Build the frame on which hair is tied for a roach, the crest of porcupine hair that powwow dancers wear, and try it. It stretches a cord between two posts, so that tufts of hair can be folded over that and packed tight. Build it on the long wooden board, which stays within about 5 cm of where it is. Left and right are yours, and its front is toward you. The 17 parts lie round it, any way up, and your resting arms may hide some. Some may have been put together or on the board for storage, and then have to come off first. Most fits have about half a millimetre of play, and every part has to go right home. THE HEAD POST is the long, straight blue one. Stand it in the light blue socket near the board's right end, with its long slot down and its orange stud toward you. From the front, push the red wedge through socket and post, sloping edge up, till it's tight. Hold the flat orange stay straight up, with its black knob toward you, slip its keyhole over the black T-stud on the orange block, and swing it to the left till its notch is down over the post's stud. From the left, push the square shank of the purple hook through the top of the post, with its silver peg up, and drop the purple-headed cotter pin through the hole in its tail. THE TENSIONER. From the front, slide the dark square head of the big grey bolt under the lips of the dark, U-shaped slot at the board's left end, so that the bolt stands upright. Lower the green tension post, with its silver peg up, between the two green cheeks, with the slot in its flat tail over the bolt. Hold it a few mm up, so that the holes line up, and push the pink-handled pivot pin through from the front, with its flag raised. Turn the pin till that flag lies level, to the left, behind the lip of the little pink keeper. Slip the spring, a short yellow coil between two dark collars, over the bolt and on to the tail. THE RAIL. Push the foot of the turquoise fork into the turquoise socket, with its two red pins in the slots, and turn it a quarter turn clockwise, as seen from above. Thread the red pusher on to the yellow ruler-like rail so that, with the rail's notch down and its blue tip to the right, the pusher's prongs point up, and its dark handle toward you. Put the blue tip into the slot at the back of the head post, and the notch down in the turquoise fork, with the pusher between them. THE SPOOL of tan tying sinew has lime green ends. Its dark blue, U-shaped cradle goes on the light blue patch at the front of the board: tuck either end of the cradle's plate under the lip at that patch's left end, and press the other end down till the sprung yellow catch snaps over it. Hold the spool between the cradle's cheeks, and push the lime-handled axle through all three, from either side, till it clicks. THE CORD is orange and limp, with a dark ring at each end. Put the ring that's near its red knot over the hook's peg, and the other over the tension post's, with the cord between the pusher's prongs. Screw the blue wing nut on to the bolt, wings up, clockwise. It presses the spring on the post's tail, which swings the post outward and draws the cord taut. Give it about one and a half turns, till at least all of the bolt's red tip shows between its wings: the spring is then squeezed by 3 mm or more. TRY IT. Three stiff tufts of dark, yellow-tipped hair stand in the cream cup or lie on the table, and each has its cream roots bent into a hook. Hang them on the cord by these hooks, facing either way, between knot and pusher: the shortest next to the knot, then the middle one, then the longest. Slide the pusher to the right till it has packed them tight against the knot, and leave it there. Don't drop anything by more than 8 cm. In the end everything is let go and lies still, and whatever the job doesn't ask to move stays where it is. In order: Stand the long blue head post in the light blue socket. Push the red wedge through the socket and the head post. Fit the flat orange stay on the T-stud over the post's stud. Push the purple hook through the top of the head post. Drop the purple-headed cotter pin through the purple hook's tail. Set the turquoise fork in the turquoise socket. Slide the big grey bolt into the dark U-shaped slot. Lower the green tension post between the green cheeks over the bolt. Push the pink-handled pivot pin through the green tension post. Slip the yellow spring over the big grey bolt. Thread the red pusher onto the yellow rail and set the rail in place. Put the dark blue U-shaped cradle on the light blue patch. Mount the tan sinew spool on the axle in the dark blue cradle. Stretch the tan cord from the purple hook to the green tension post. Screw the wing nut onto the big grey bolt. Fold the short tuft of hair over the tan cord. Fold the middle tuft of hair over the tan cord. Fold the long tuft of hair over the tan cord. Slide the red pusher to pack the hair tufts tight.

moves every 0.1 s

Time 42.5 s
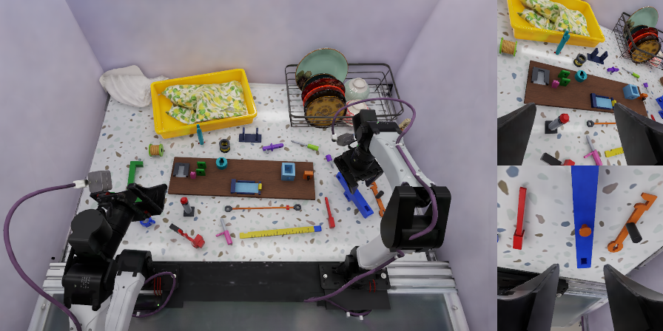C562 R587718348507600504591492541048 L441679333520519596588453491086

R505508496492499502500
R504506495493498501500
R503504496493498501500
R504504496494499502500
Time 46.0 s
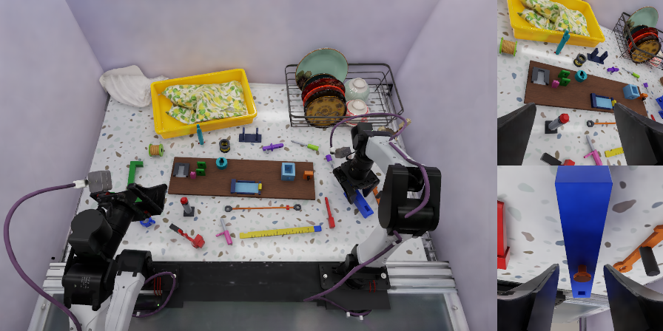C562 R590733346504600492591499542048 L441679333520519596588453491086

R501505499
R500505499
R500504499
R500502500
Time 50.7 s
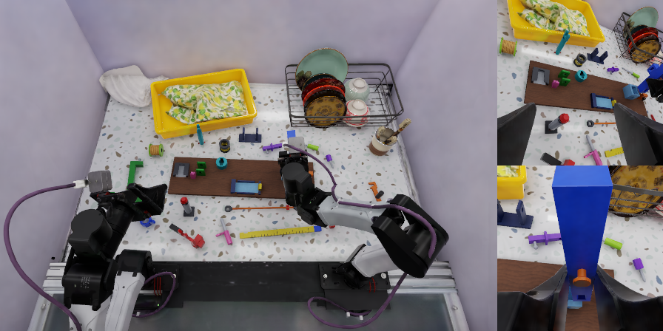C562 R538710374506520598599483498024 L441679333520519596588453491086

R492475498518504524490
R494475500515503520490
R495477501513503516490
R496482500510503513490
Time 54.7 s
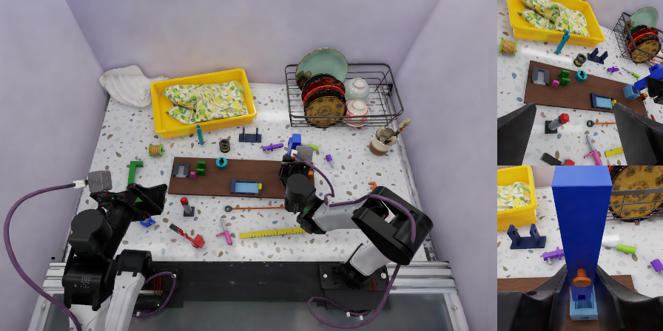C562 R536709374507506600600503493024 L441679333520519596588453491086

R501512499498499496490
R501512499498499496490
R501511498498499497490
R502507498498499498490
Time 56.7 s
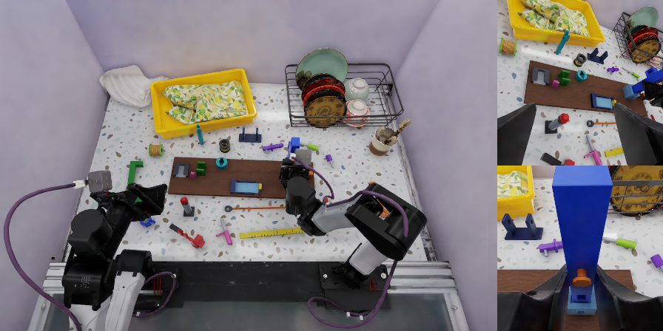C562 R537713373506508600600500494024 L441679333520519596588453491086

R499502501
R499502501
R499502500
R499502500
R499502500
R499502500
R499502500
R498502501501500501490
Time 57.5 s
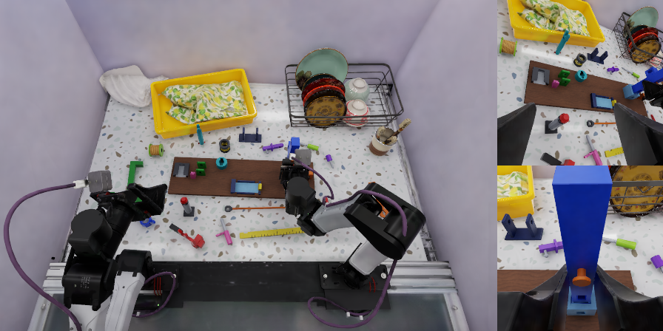C562 R537713374506508600600499494024 L441679333520519596588453491086

R497502501503499502490
R497506501503499502490
R498510501
R498515501
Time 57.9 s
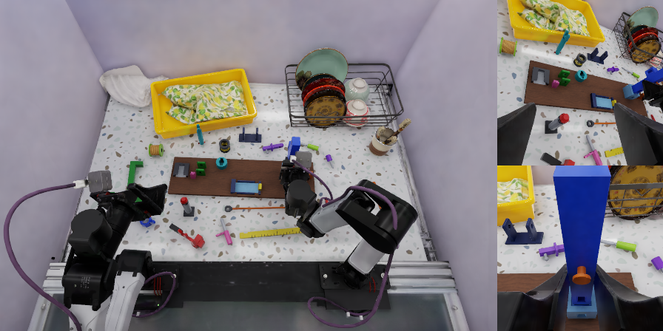C562 R537713374507503600600501493024 L441679333520519596588453491086

R498520500
R497520499497498499490
R498516499497499500490
R498516499496499499490
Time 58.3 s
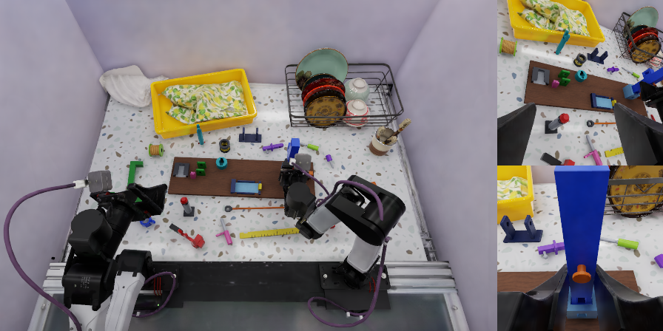C562 R537716374506502600600502494024 L441679333520519596588453491086

R498517499496499499490
R498519499495499498490
R498521499495499498490
R498524498494499497490
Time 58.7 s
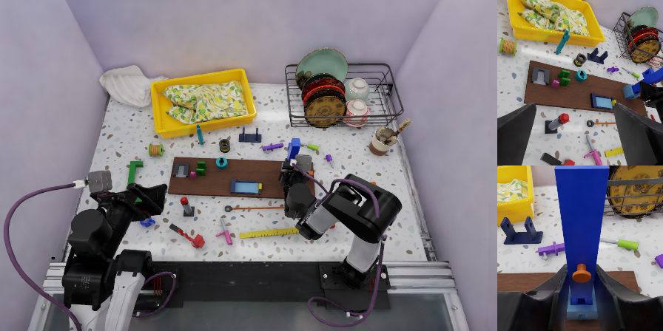C562 R537716374507501600600503493024 L441679333520519596588453491086

R498527498493499497490
R498527498492499496490
R498527498491499496490
R498527498491498496490
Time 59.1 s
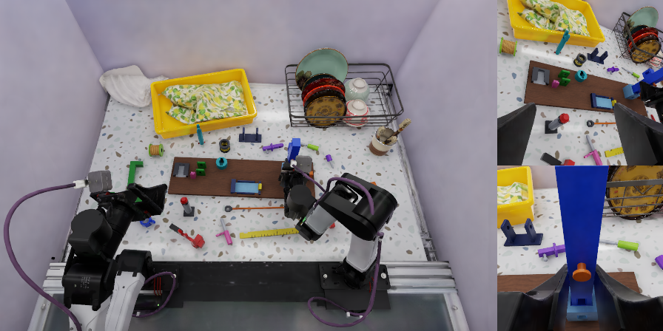C562 R537716374507499600600503493024 L441679333520519596588453491086

R498527498491498496490
R498527498491498496490
R498527498491498496490
R498527498491498496490
R498527498491498496490
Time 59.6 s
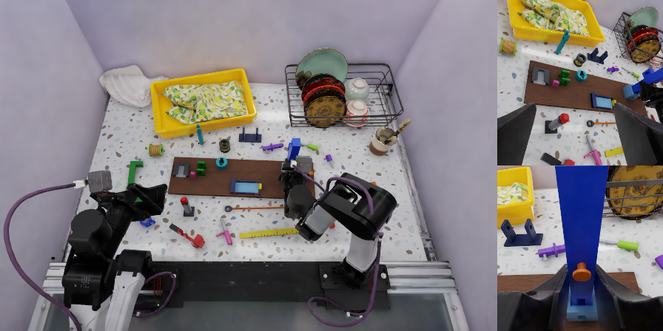C562 R537716374507499600600503493024 L441679333520519596588453491086

R498527498491498496490
R498527498490498496490
R498527498490498496490
R498527498490498496490
R498527498490498496490
R498527498490498496490
R500500500500500500490
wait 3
R499497500503499498490
R497491499503498496490
R497491499503498496490
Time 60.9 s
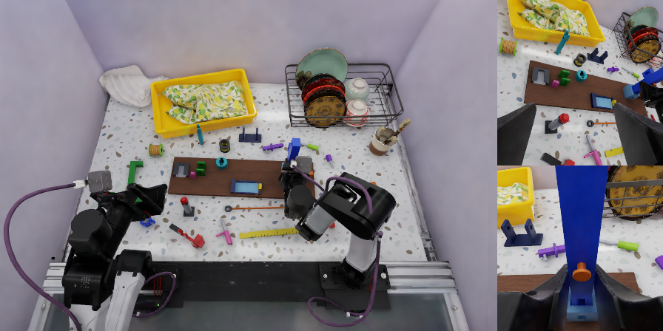C562 R537716374507499600600503493024 L441679333520519596588453491086

R498492499503498497490
R498492500503499497490
R499492500503499498490
R498492499503499498490
R498492499503499498490
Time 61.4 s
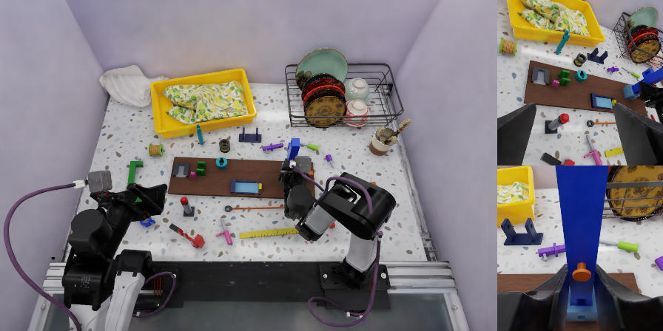C562 R537716374506499600600502494024 L441679333520519596588453491086

R499492500503499498490
R500492500
R501492500
R500492500
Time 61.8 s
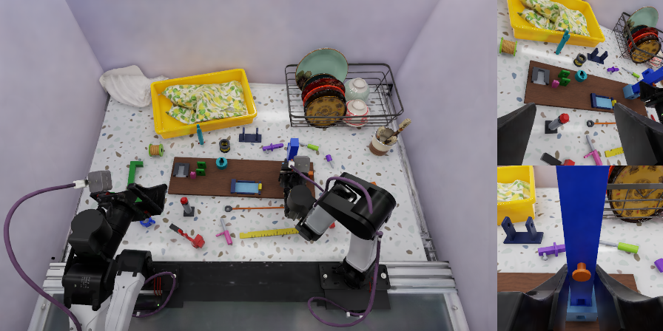C562 R537716374505499600600499495024 L441679333520519596588453491086

R501492500
R501492500
R501492500503501502490
R501492500503501502490
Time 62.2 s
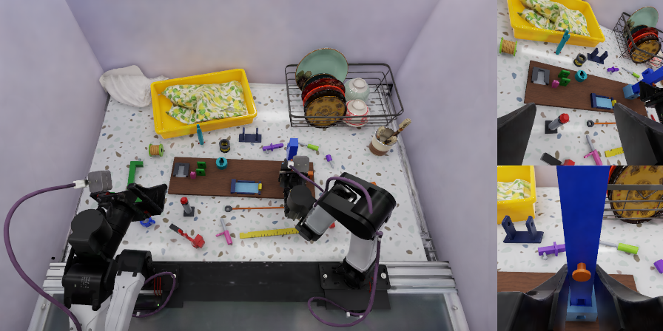C562 R536716374504498600600498496024 L441679333520519596588453491086

R501490500504500503490
R501487500506500504490
R501489500505500505490
R501491500503501505490
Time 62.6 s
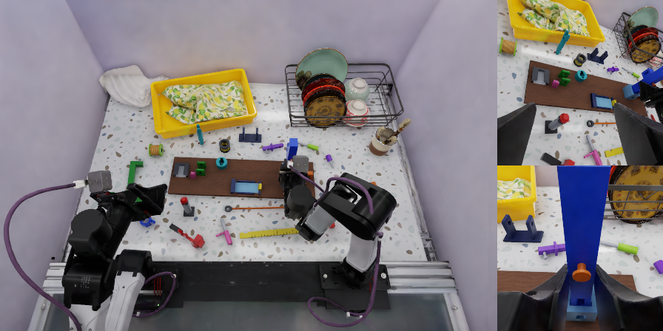C562 R536716374504499600600497496024 L441679333520519596588453491086

R501491500503501505490
R501491500503501505490
R502491500503501505490
R502491500503501505490
R502491500503501505490
R501491500503501505490
R501491500503501505490
R501491500503501505490
R501491500503501505490
R501491500503501505490
R501491500503501506490
R502491500503501506490
R502491500503501506490
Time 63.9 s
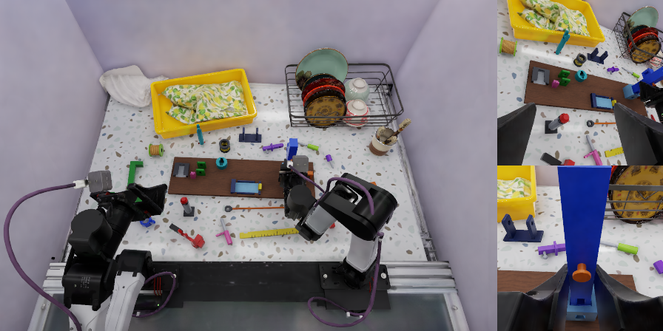C562 R536716374504499600600497496024 L441679333520519596588453491086

R503489501504501507490
R503486501506501508490
R503488500506501508490
R502490500506501508490
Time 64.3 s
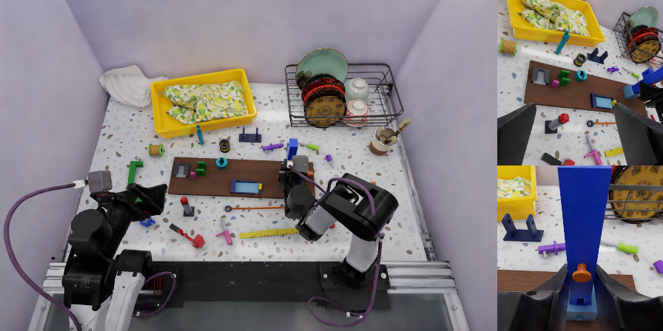C562 R536716374503499600600496497024 L441679333520519596588453491086

R502492501506501508490
R502493501503501508490
R502493501503501508490
R502493501503501508490
R502493501503501508490
R502493501503501508490
R502493501503501508490
R501493501503501508490
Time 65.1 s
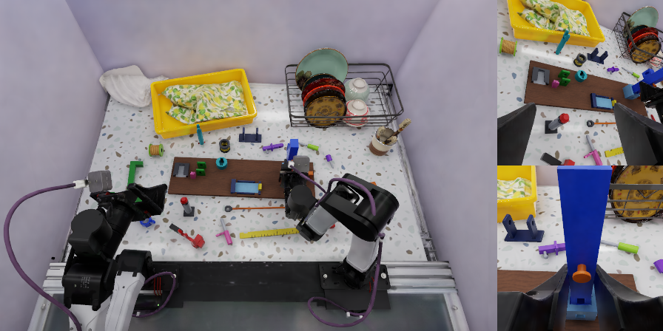C562 R536716374503499600600498497024 L441679333520519596588453491086

R501493501503501507490
R500493502503501506490
R500493502503501505490
R500493502503501504490
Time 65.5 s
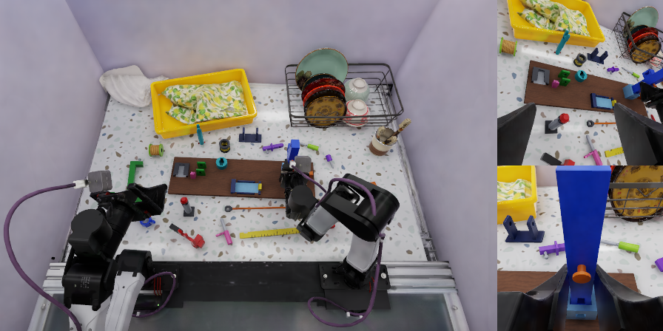C562 R537716374504499600600500496024 L441679333520519596588453491086

R500493502503501504490
R499493502503501504490
R499493502503501504490
R499493502503501503490
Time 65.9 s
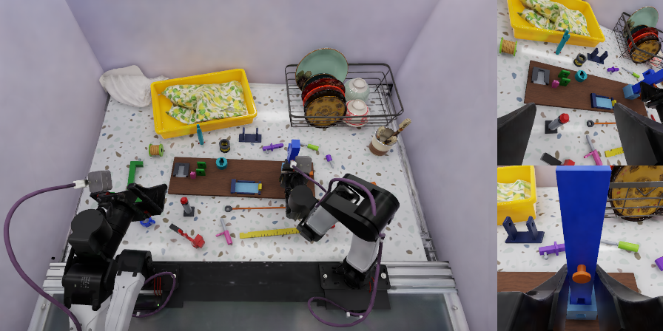C562 R537716374504499600600501496024 L441679333520519596588453491086

R499493502503500503490
R498493502502501501490
R497493502501502499490
R497492503501502500490
R497492503502501501490
R496495503
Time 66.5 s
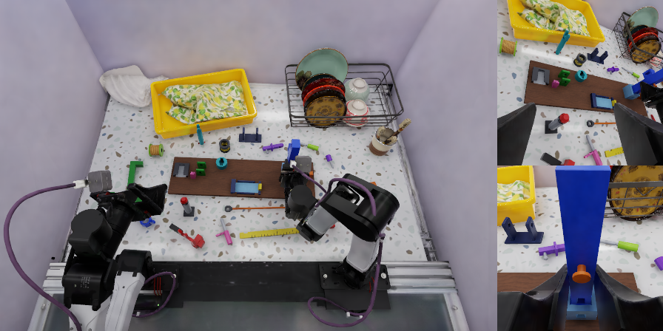C562 R537716374505499600600501495024 L441679333520519596588453491086

R496496503
R496498503
R496500503
R496503503
R496505502501500500490
R496505502
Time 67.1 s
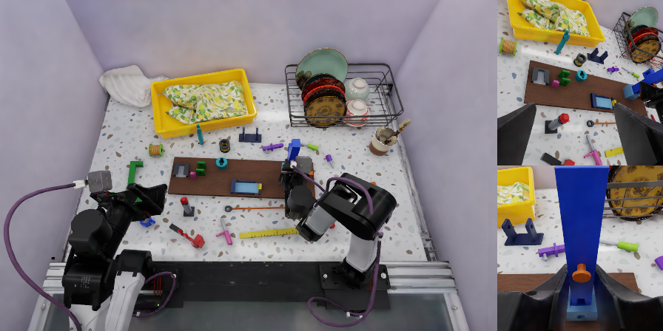C562 R537716374506498600600502494024 L441679333520519596588453491086

R496505502
R496505502
R496505502
R496505502
R496505502
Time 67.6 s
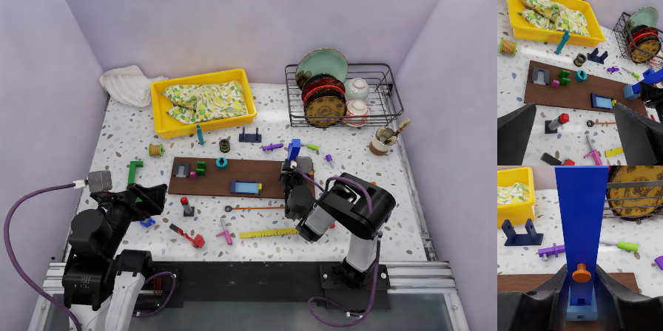C562 R537716374506498600600503494024 L441679333520519596588453491086

R496505502
R496504502
R496503502
R496503502
R496503502
R496503502
R496503502
R496503502
R496503502
R496503502
R496503502
R496499502
R497496502502499499490
R497492503503499499490
R497489503504499500490
R497491503504499500490
R497492503504499500490
R497494503504499500490
R497495503501499501490
R497495503
R497495503
R497495503
R497495503
R497495503
R497495503
R497495503
R497495503
R497496503
R497495503
R497495503
R497495503
R497495503
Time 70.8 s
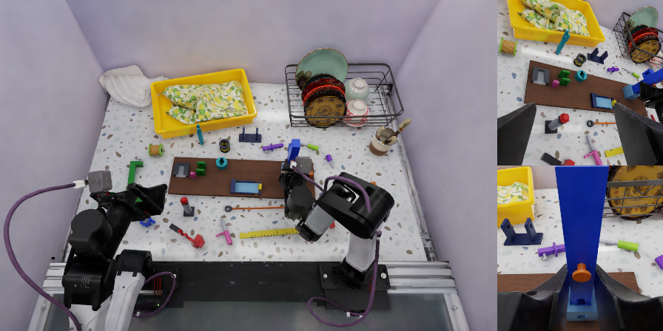C562 R537716374506498600600502494024 L441679333520519596588453491086

R497495503501499500514
R497495503501499500508
R497495503501499500507
R495500497500497499500
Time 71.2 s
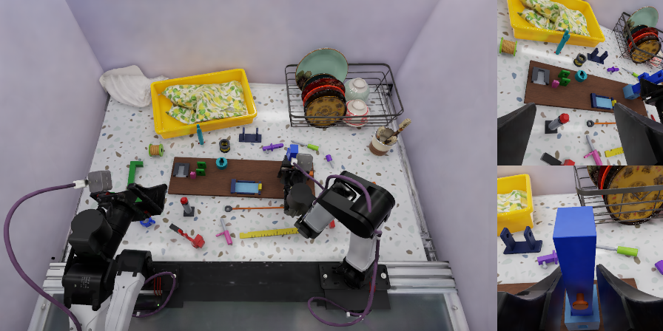C562 R538714376509497600600505492032 L441679333520519596588453491086

R496503495499497498500
R496504495499497498500
R498504496
R499511495494498497500
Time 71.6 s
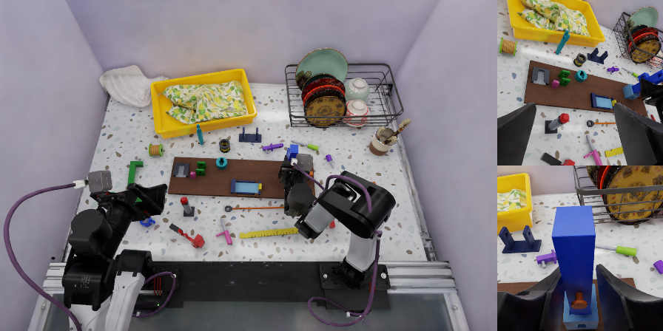C562 R538714376508497600600504492032 L441679333520519596588453491086

R499515495490498497500
R498520495487498496500
R499529495484498493500
R500542495479498489500
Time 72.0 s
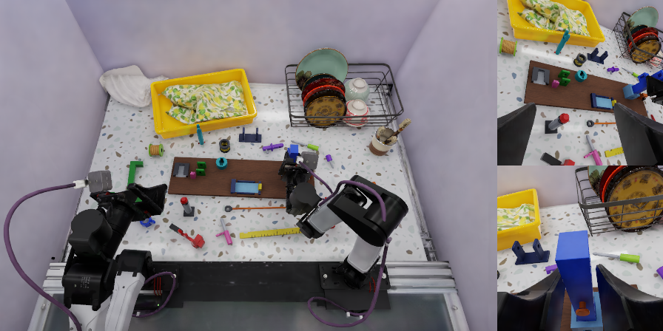C562 R538708375508493599599512493032 L441679333520519596588453491086

R500547495475497487500
R501544496474497488500
R501540496473498489500
R502541496473498488500
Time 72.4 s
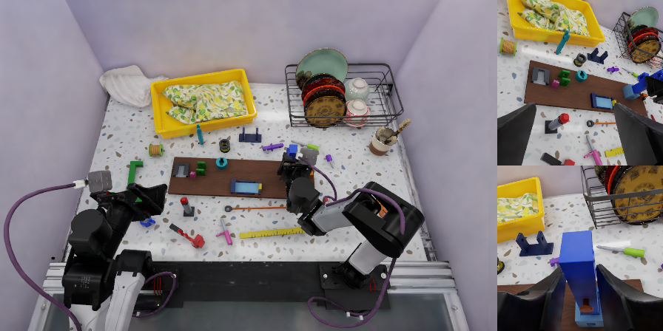C562 R536709375505501600599512495032 L441679333520519596588453491086

R505546495471499487500
R506547493471498487500
R506547492471498488500
R505540493473498490500
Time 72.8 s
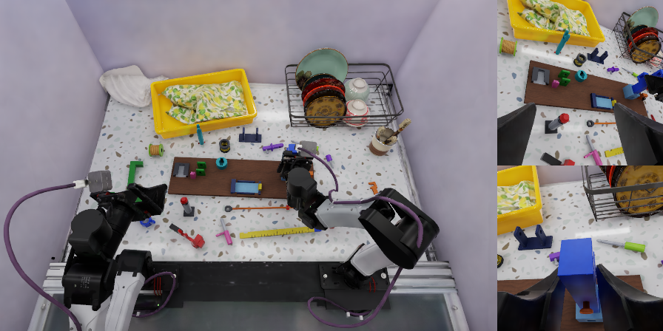C562 R536709376504512599599511494032 L441679333520519596588453491086

R504533495476499491500
R504533494479499491500
R505533492481499491500
R505533491483499492500
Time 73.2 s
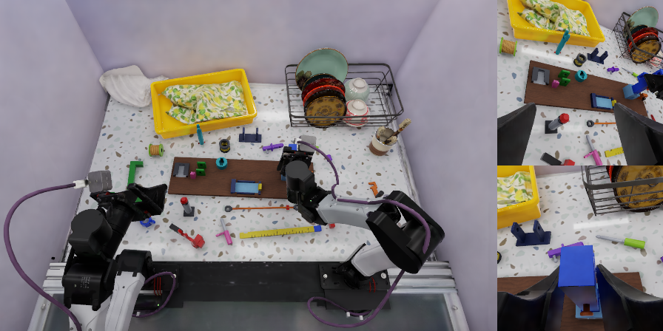C562 R536709377505518598599510494032 L441679333520519596588453491086

R505533491484498492500
R504533491485498492500
R504532490485499492500
R504532490485499491500
